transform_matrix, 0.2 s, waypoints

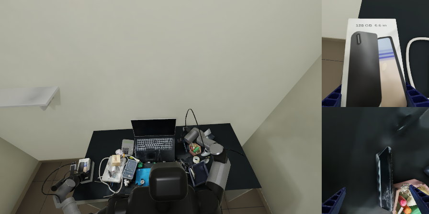R 562 -245 123, 43 4 -90, 9 -100 0, 103. L 336 652 104, 69 10 -71, 14 -99 0, 84. Camera -97 1 1313, 68 -2 -73, -5 -100 -2
right matrix: 0.896 0.093 0.433 0.562 0.083 -0.996 0.043 -0.245 0.436 -0.003 -0.900 0.123; gripper: 0.103
left matrix: 0.706 0.141 0.694 0.336 0.101 -0.990 0.098 0.652 0.701 0.001 -0.713 0.104; gripper: 0.084

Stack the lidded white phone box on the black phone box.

right matrix: 0.896 0.093 0.434 0.562 0.083 -0.996 0.043 -0.245 0.436 -0.003 -0.900 0.123
left matrix: 0.705 0.141 0.695 0.336 0.101 -0.990 0.098 0.652 0.702 0.001 -0.712 0.099; gripper: 0.070
